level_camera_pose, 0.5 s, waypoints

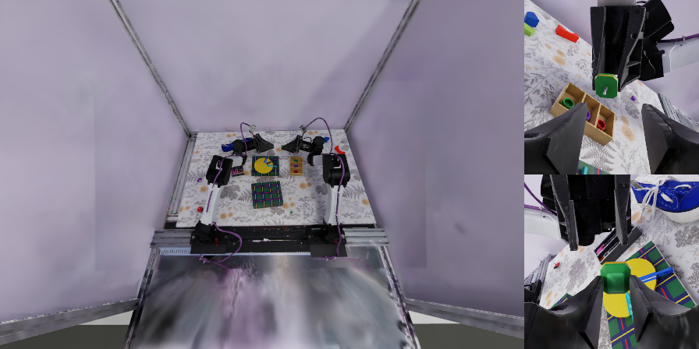R 115 804 658, -95 -8 29, 17 63 75, 25. L 39 792 660, 96 -23 15, -3 -63 -77, 49. Camera 958, -2 86 50, 100 2 0
R529701415405492529517563575025 L510698415596477515497437423049

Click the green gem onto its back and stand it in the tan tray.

R532701384413541528546547576000 L482699394588513545540428443050
